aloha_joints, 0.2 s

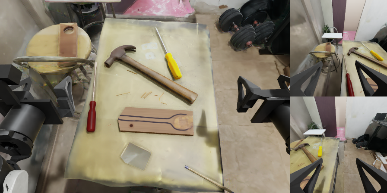R joints 30 -4 -2 126 -5 -25 1, 453 -239 171, 95 3 -32, 2 -100 -2, 89. L joints -30 3 2 -127 4 25 0, 455 232 174, 95 -3 -32, -2 -100 2, 89. Camera 251 24 513, 44 -1 -90, -2 -100 0
[-0.527, 0.048, 0.034, -2.212, 0.077, 0.440, 0.006, 0.99, 0.525, -0.065, -0.035, 2.205, -0.091, -0.440, 0.014, 0.99]

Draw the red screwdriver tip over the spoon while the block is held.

[-0.519, 0.062, 0.039, -2.207, 0.080, 0.449, 0.025, 0.99, 0.525, -0.077, -0.027, 2.203, -0.082, -0.436, 0.019, 0.66]
